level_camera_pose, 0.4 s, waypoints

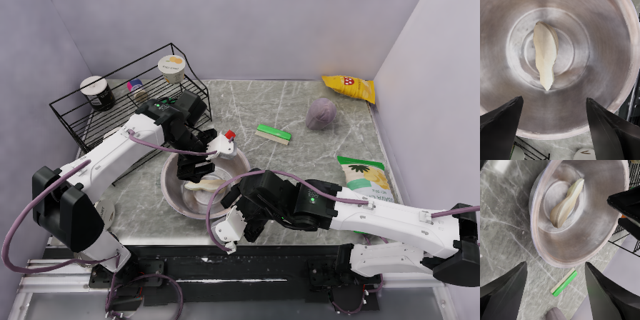R 13 656 268, -61 76 22, -54 -61 58, 68. L -99 684 377, 43 90 -2, 0 -2 -100, 73. Camera 861, 2 86 51, 100 -2 0
R503664317439576522446439558068 L475671344543590498500498400073

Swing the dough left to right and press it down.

R504664317440577522445441559069
